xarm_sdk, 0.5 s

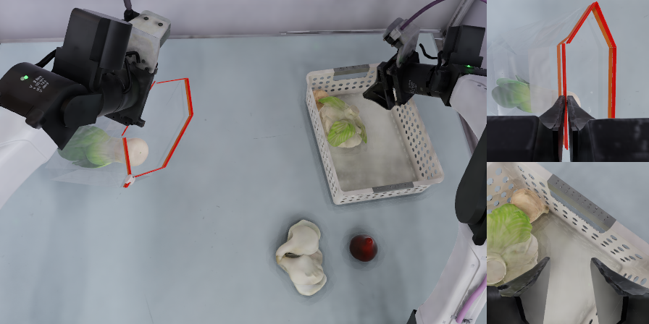R 529 -323 88, 60 60 -53, 70 -71 -2, 42. L 391 129 247, 66 -18 -72, -41 -90 -15, 2. Camera -8 -25 809, 45 -2 -89, -4 -100 0
right.set_servo_cartesian([528.8, -323.1, 88.2, -178.3, -57.8, 43.0])
right.set_gripper_position(418)
left.set_servo_cartesian([391.1, 129.4, 247.3, -168.5, -42.3, -32.3])
left.set_gripper_position(20)

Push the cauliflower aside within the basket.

right.set_servo_cartesian([539.8, -307.3, 73.4, -170.3, -37.2, 19.7])
right.set_gripper_position(120)
left.set_servo_cartesian([390.9, 129.5, 247.2, -168.5, -42.2, -32.3])
left.set_gripper_position(0)
